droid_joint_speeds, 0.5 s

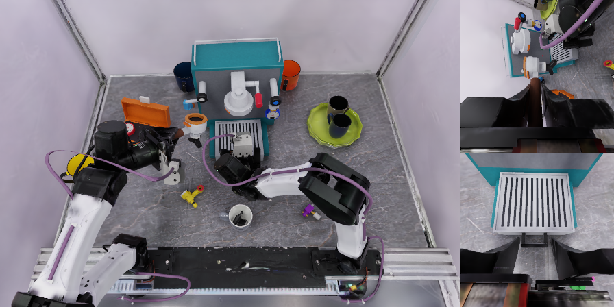R joints 57 112 58 8 47 35, 322 4 36, 86 2 -50, 4 -100 1, 72. L joints -11 48 51 -31 38 92, 269 174 285, 56 -74 -37, -45 10 -89, 22. Camera -162 11 952, 49 3 -87, 1 -100 -2

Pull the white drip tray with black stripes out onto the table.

[0.00, 0.00, 0.00, 0.00, 0.00, 0.01, 0.14, 0.00, 0.00, 0.00, 0.01, 0.00, 0.00, 1.00]
